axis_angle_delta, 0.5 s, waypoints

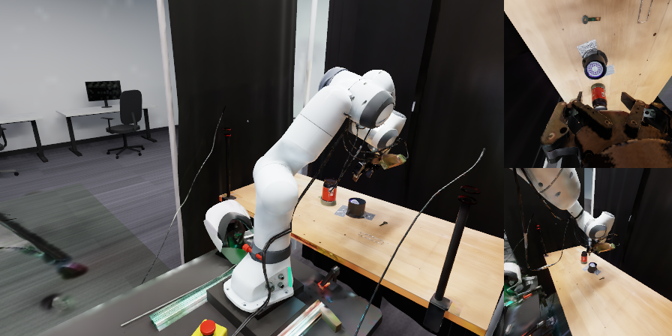R 662 111 185, 5 38 -92, -99 11 0, 88. Camera -542 -565 696, 60 73 -34, 77 -63 0

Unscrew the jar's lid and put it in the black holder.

position: 0.4 0.3 -0.2; rotation: 0.71 0.67 -0.22 0.4; gripper: 8.7
